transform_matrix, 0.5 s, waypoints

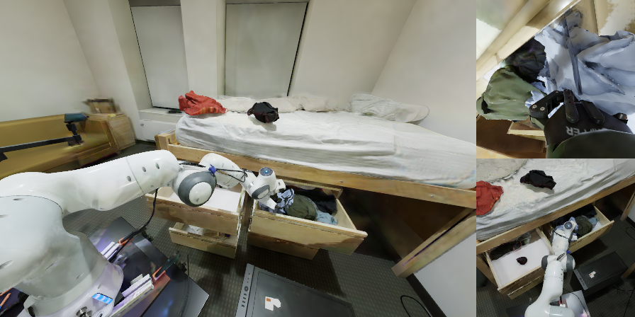R 782 -360 -492, 39 -18 -90, 23 97 -9, 8. Camera 54 -431 201, 78 40 -48, 48 -87 6
matrix: -0.892 0.229 0.389 0.782 0.170 0.969 -0.180 -0.360 -0.418 -0.095 -0.904 -0.492; gripper: 0.008

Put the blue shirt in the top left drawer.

matrix: -0.886 0.231 0.401 0.751 0.170 0.968 -0.183 -0.351 -0.431 -0.094 -0.898 -0.380; gripper: 0.000
